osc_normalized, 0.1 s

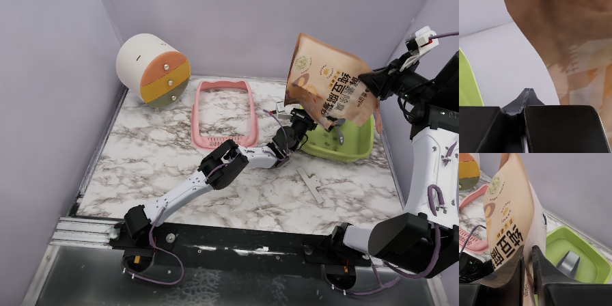R 359 -292 397, 81 58 -8, 59 -80 12, 10. L 454 -262 170, 80 -42 42, -40 15 91, 0. Camera -184 27 827, 54 3 -84, 7 -100 1

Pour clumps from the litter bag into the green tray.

[0.003, 0.001, -0.002, 0.000, 0.000, 0.000, 1.00, 0.005, 0.006, 0.007, -0.006, 0.001, 0.008, 1.00]
